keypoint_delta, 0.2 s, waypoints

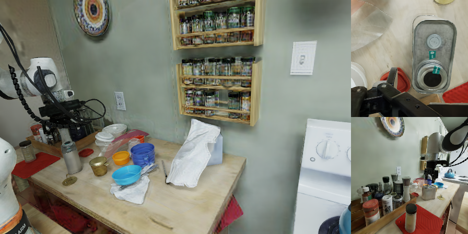R -515 374 838, 1 100 1, -86 2 -51, 88. Camera 524, -3 35 94, 100 8 0

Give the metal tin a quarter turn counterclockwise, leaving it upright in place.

R499472496498502496498498496
